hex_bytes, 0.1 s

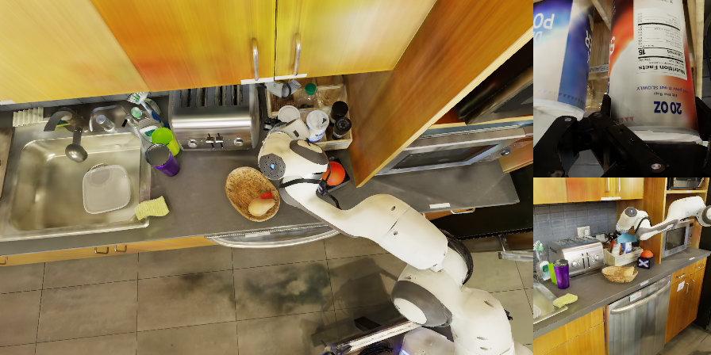R 69 907 482, 18 66 73, -97 0 24, 70. Camera 1095, -1 96 29, 100 1 0

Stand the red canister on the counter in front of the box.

75F7F575E800800800A84
